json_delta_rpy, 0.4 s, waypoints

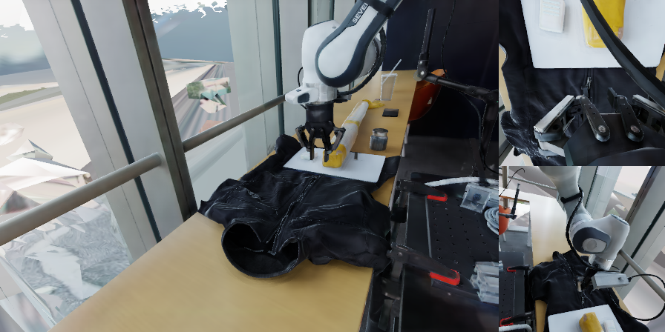R 576 -85 94, -2 -2 -100, -100 -2 2, 39. Camera 347 563 407, 55 -72 -44, -82 -56 -10

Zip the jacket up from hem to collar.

{"arm": {"position": {"x": 13.8, "y": -0.6, "z": -59.0}, "rotation": {"roll": 1.2, "pitch": -0.8, "yaw": 0.4}}}
